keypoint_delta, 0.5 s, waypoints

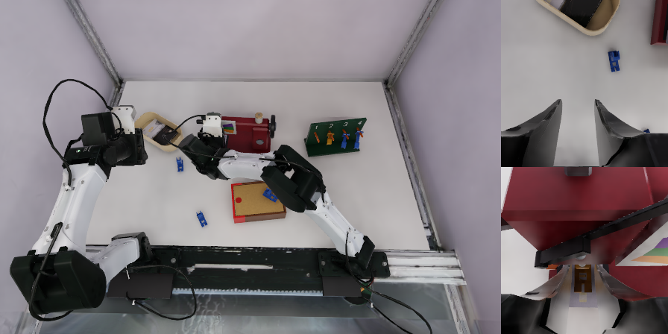R -128 805 551, 7 35 93, 100 -1 -7, 23. L -345 698 427, 1 74 67, 100 0 -2, 35. Camera 874, -1 88 48, 100 1 0

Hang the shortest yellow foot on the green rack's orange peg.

R499498502496500500505500499 L500500500505500500496500500
